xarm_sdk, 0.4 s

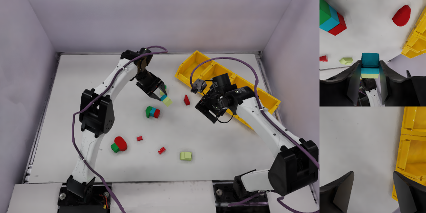R 303 -213 148, 44 18 -88, 74 -63 24, 66. L 393 0 123, -1 -45 -89, 62 -70 34, 31. Camera -149 25 952, 51 -2 -86, -2 -100 1
right.set_servo_cartesian([302.9, -213.3, 148.2, 164.8, -23.9, 55.9])
right.set_gripper_position(589)
left.set_servo_cartesian([393.1, 0.0, 122.9, 158.9, 16.7, 35.2])
left.set_gripper_position(276)

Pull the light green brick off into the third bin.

right.set_servo_cartesian([309.2, -77.0, 154.7, 153.2, -45.9, 60.4])
left.set_servo_cartesian([387.2, -6.4, 105.9, 161.3, 20.0, 36.5])
left.set_gripper_position(0)
